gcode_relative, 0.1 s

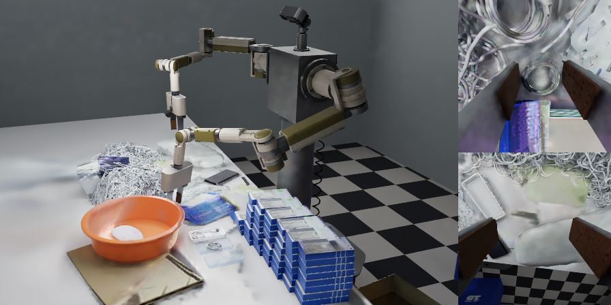R 440 -368 214, 0 1 -100, 14 -99 -1, 78. L 555 3 20, 10 -15 -98, -85 -52 -1, 46. Camera 948 1738 883, -32 -88 -34, -94 34 0

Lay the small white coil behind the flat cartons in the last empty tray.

T1 G91 G1 X0.0 Y0.0 Z0.0 A0.0 B0.0 C0.0 S77.8
T2 G91 G1 X1.4 Y-4.8 Z2.2 A-3.3 B-2.5 C0.0 S41.6
